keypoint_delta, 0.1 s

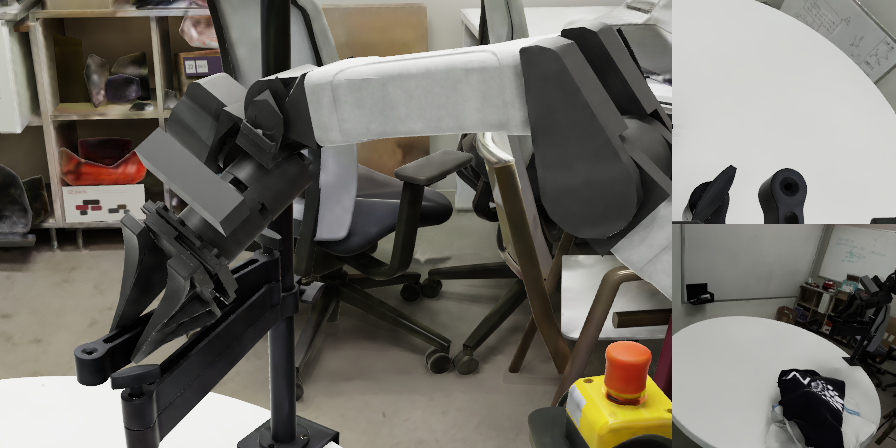R -166 406 701, -68 54 -50, -73 -41 55, 21. Camera 523, 0 39 92, 100 0 0

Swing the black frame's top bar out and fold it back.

R520474482495487496525506471
